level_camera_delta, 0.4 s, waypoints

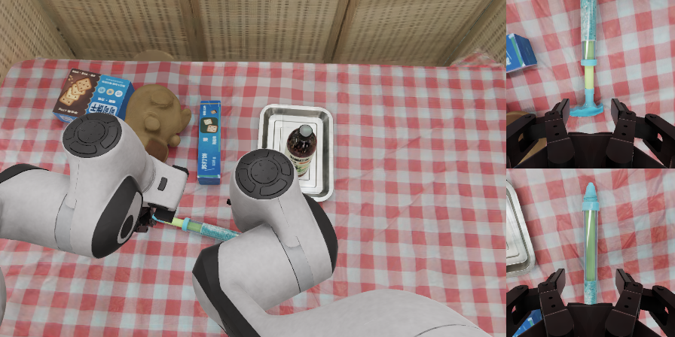R 18 740 157, 0 100 0, -26 0 -97, 60. L -189 742 209, 0 100 0, -26 0 -96, 50. Camera 866, 1 93 37, 100 -1 0

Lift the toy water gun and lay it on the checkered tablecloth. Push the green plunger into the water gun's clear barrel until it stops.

done
